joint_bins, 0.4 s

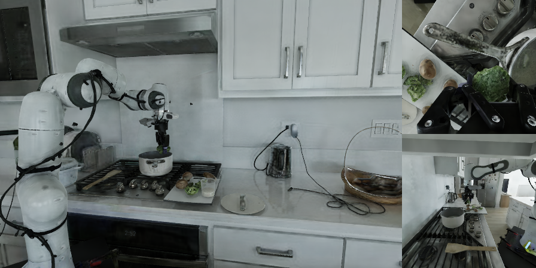R joints 9 7 21 -102 -3 108 33, 524 287 214, 0 0 -100, 7 100 0, 54. Camera 50 -806 496, 54 82 -16, 83 -55 -1

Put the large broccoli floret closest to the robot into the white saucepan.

144 155 132 162 117 117 149 157
